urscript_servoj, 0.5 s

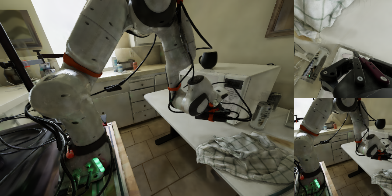R joints -5 39 -6 -125 -9 204 -21, 676 -98 69, 62 -9 -78, -27 91 -31, 0. Camera 92 -385 469, 35 84 -41, 90 -43 -9
servoj([-0.0868, 0.6833, -0.0974, -2.1739, -0.1641, 3.5617, -0.3658])
rq_move(255)

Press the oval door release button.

servoj([-0.0792, 0.8239, -0.1142, -1.9731, -0.2267, 3.5289, -0.4429])
